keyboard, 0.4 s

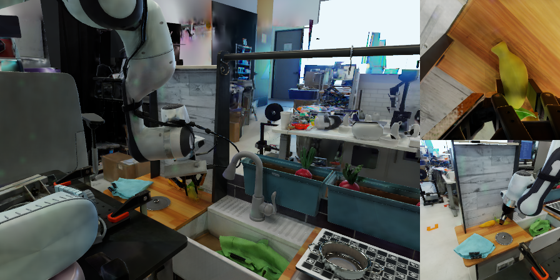R -68 439 886, 13 95 27, -99 15 -3, 29. Camera 459, 0 26 96, 100 0 0

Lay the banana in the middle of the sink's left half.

> a1 r8 s20 x29
